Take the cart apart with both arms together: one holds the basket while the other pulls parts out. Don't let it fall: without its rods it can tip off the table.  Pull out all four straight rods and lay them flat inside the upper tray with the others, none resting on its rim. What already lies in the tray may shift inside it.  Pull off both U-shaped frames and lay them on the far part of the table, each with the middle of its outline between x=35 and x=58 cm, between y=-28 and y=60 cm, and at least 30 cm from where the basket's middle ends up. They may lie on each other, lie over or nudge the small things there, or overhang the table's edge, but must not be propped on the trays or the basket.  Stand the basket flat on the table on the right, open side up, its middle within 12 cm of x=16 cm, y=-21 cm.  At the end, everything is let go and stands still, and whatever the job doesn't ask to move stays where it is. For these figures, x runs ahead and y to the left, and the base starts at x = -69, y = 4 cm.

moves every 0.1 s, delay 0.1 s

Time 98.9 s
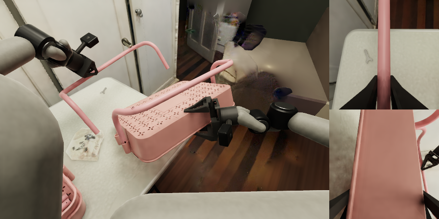C545 R514601334404526507477408533074e613567271 L425594392519576562585519450016e415537278

L439538474496478493490
L443542471496478492490e490514485
L445545469496478492490e491516487
L443547468495478492490
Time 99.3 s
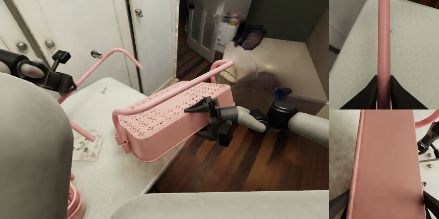C545 R514601334404526507477408533074e613567271 L403606382511577563597506476016e411540272

L450544470495481493490
L458537477497483495490
L475529487499490497490
L488527495500495499490
